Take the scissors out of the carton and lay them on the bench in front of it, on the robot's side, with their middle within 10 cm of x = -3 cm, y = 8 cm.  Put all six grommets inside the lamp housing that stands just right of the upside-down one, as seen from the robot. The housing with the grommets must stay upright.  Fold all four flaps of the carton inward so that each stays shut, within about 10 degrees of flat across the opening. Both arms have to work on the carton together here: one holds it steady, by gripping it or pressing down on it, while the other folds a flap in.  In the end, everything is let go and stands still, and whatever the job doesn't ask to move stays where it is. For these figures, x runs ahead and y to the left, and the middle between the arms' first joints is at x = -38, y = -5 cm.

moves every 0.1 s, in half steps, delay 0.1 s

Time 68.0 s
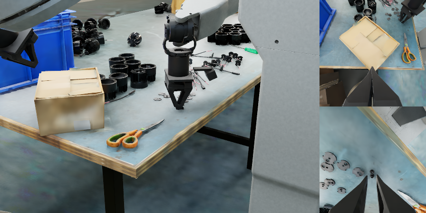C523 R511609490500600500510500401019e586526564 L427566455534577554584500447000e470512337

R500502500500500500481
R500502500500500500481
R500500500500500500493
R500500500500500500494
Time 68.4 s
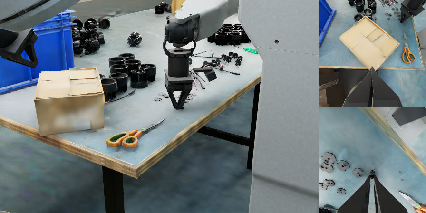C523 R511609490500600500510500400008e586526564 L427566455534577554584500447000e470512337

R500500500500500500494
R492464523500514500494
R482428547500528500494
R476408562500534502494
R465408580503536505494
R472444577502532500494
